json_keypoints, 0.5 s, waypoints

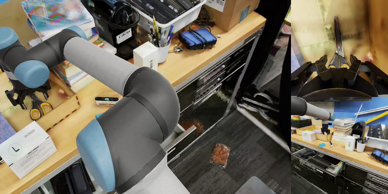R 842 241 363, -1 0 -100, -6 -100 0, 68. Camera 129 301 1176, 48 -37 -80, -61 -79 0
{"arm": {"points": [842.5, 241.7, 483.0, 844.2, 285.1, 362.8, 839.2, 197.4, 363.2]}}

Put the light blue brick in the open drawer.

{"arm": {"points": [839.4, 240.9, 572.6, 841.1, 284.4, 452.4, 836.1, 196.6, 452.8]}}
